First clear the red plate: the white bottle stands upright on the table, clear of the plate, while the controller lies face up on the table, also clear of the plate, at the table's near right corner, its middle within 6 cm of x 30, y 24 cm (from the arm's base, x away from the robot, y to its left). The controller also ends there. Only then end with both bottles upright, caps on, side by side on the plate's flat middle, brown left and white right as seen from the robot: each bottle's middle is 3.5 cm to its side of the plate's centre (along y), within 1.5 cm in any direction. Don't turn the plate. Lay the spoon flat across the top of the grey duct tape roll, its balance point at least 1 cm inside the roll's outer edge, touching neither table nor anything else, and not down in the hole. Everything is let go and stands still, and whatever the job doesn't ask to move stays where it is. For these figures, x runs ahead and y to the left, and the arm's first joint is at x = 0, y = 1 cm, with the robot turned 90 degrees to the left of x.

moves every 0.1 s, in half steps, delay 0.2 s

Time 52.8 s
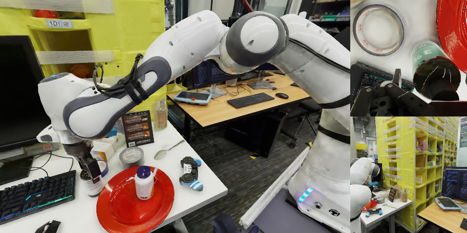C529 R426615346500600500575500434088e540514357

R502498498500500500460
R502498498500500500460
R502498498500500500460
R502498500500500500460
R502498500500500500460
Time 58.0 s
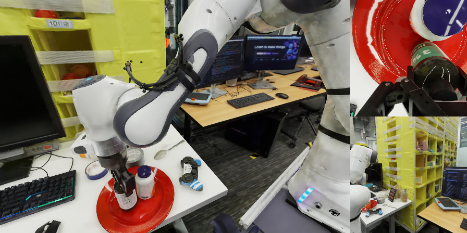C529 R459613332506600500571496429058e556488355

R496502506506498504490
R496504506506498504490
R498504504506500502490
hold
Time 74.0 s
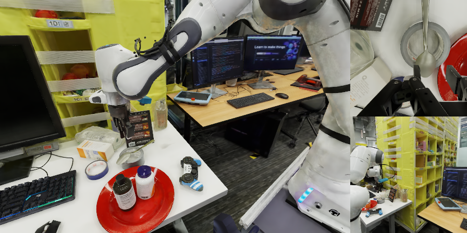C529 R449594377499600503567503426050e561487364

R543412440494510496530
R538454462496506496521
R535482478496504496513
R533498486496502494505
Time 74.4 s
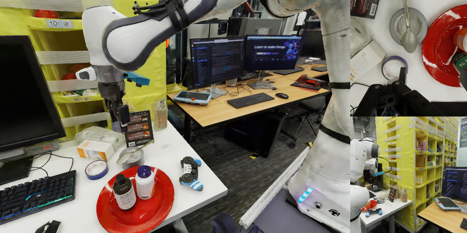C529 R450577368498600502563503423084e567480358

R531502488494502494500
R527500489494502496500
R527498489494502496500
R524496493
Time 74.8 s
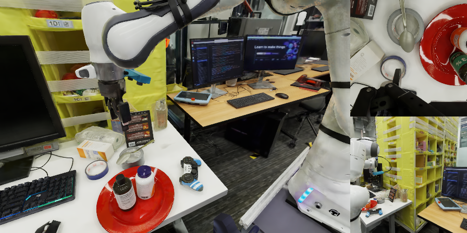C529 R452577367499600501563502422088e568479358

R520494497
R512494501
R506496500
hold
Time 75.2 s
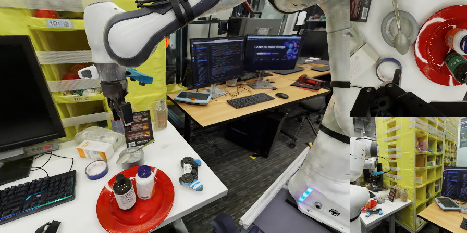C529 R454577366500600500562500421088e569478357

hold
R496502500
R496502500
R496500500
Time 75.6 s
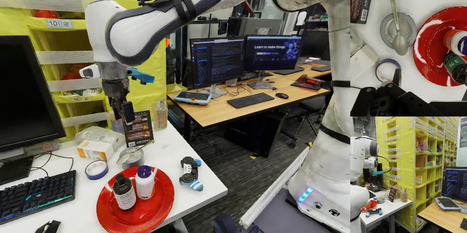C529 R455576366500600500562500421088e570477357

R496502500
R496502500
R496502500
R496502500
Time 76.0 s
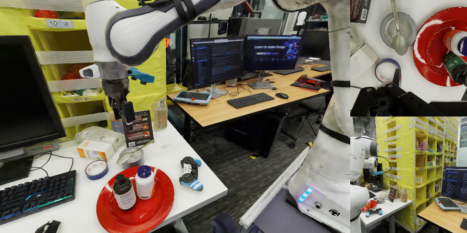C529 R455577366501600500562499422088e570477357

R496502500
R496502500
R496502500
R496502500
R496502500
R496500500
R494500500
R494500500
R494500500
R494498500
R496498500
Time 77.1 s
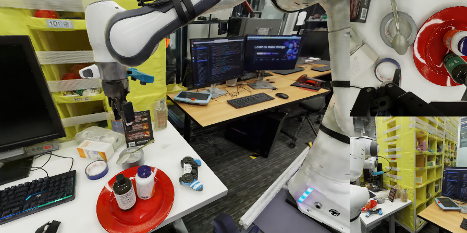C529 R455577366500600499562499422088e570477357

done
